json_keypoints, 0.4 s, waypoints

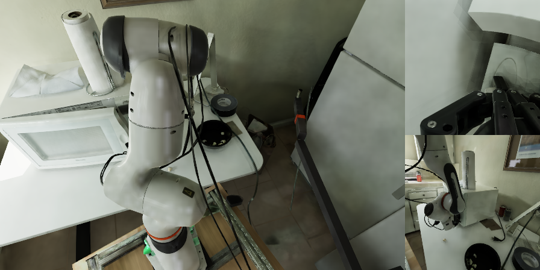R 465 -67 43, 74 16 -65, 64 13 76, 0. Camera -275 27 862, 58 -34 -74, -51 -86 0
{"arm": {"points": [376.5, -85.7, 121.4, 458.8, -67.8, 35.4, 471.7, -65.2, 50.6]}}

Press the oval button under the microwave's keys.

{"arm": {"points": [354.1, -83.0, 150.8, 437.2, -65.1, 65.5, 449.9, -62.4, 80.8]}}
